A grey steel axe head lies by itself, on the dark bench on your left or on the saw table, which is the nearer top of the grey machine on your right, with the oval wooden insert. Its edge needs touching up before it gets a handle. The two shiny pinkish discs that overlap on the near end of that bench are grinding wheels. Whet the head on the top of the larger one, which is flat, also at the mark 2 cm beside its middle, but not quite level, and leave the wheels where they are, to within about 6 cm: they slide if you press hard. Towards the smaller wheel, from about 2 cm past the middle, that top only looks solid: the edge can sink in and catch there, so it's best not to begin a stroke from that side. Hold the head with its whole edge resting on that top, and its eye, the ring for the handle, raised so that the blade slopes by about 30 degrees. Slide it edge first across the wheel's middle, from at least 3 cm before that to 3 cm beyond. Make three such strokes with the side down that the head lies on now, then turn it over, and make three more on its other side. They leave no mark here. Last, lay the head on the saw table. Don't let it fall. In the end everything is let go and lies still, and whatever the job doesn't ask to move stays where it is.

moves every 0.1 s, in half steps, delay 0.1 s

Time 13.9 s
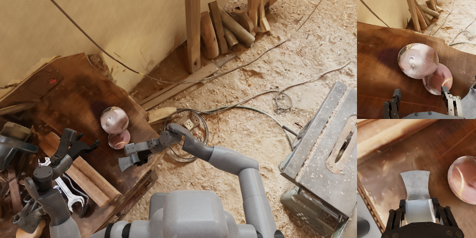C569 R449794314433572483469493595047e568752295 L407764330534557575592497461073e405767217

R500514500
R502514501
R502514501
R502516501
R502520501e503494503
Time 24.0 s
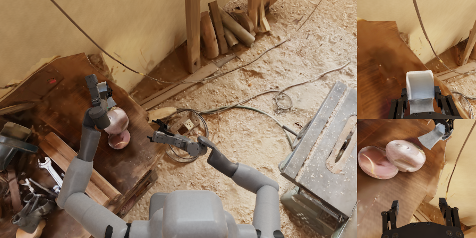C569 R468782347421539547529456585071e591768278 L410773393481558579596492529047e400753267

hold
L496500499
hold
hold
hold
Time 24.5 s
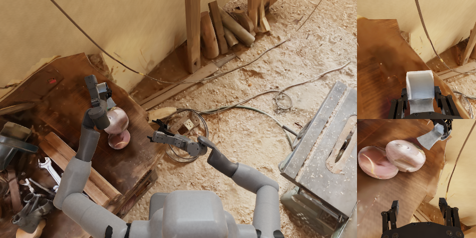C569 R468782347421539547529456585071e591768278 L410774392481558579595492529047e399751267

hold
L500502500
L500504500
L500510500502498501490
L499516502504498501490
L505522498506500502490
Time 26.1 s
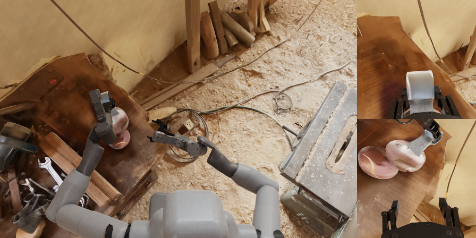C569 R468782347421539547529456585071e591768278 L413778381478550584595491531047e394751254

L510506468502500501490
L511506466501500503490
L511506466501500503490
L510506468
L510506468500500500490
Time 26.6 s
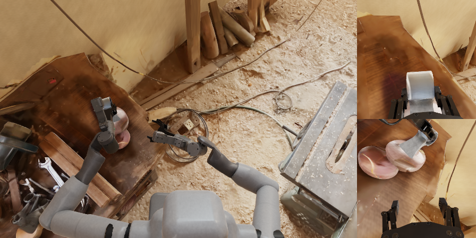C569 R468782347421539547529456585071e591768278 L416778374477548585595492531047e391749249

L507502477
L505498487
L497492507
L491486524
L484488554
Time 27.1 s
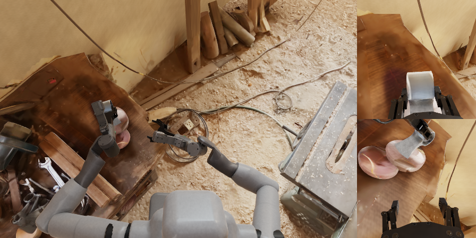C569 R468782347421539547529456585071e591768278 L416777372476548584595492531047e391748249

L478492573
L475492582
L475492582
L483494562
L489496541
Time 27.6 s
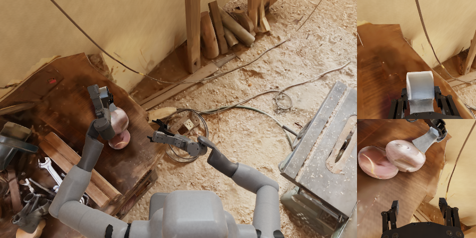C569 R468782347421539547529456585071e591768278 L410775390476548585595492531047e396753260

L497500520
L502500507
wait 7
L500502500
L500504500
L501508498504500501490
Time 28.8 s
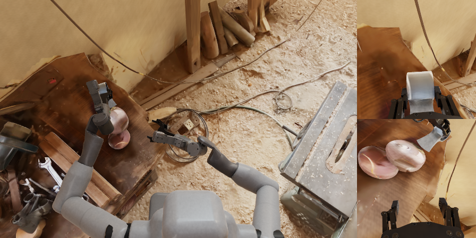C569 R468782347421539547529456585071e591768278 L409775393477548585595492531047e398753263

L501512496
L504518491502500501490
L502514490504500501490
L505512481
L509510471502500501490
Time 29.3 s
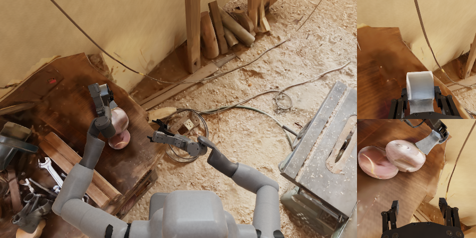C569 R468782347421539547529456585071e591768278 L410778391476545586595492530047e397754260

L509508467504500501490
L509508467
L507508464499500502490
L509508465502500501490
L509506467
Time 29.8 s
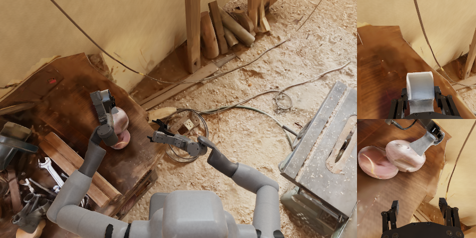C569 R468782347421539547529456585071e591768278 L413778383476541588595491530047e394753254

L507506466502498501490
L509506465
L511506466501500503490
L509506467
L507506466502500501490
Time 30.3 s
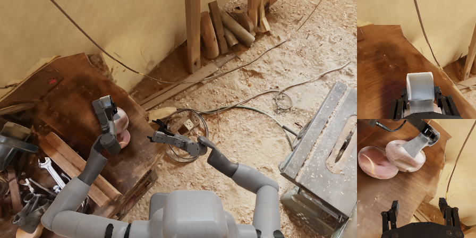C569 R468782347421539547529456585071e591768278 L415778375475539589595492530047e392750248

L509506467
L509506467
L505502476
L501496485
L495490507
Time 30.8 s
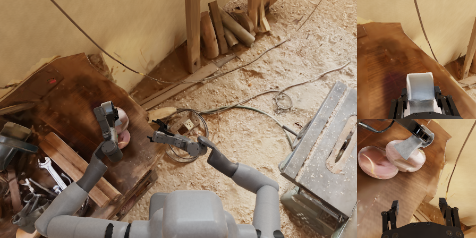C569 R468782347421539547529456585071e591768278 L417778369475538589595491530047e390747245

L488486525
L482490553
L476496572
L473496582
L471496581
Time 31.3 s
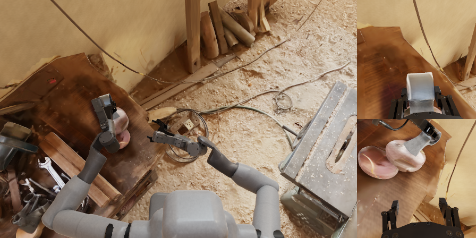C569 R468782347421539547529456585071e591768278 L413777381475539589595492530047e393752251

L479500560504498501490
L486502542
L497508514504500500490
L500508494
L506510479504500501490
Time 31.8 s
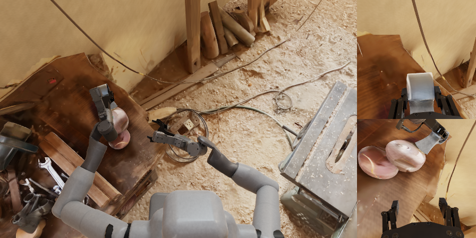C569 R468782347421539547529456585071e591768278 L410778391475536590595491530047e397755257

L507506471
L509508467502498501490
L509508467502498501490
L509508465
L509508465502500501490
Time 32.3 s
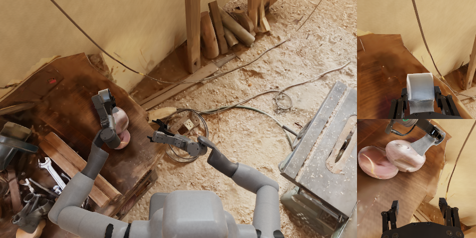C569 R468782347421539547529456585071e591768278 L413778384474532591595491531047e395754252

L509506467
L509506465501500503490
L507506464
L509506467502500501490
L509506467
